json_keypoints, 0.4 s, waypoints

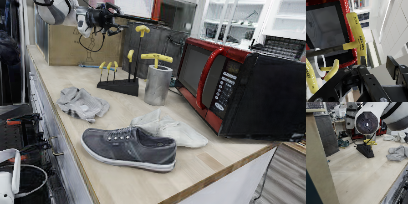R 566 113 305, 63 -77 6, -19 -7 98, 38. Camera 141 -653 306, 60 71 -37, 79 -59 17
{"arm": {"points": [490.5, 205.8, 297.2, 571.8, 115.3, 276.4, 561.0, 111.2, 333.5]}}

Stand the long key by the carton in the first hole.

{"arm": {"points": [485.0, 199.8, 295.0, 564.9, 107.5, 276.6, 553.7, 104.7, 333.5]}}
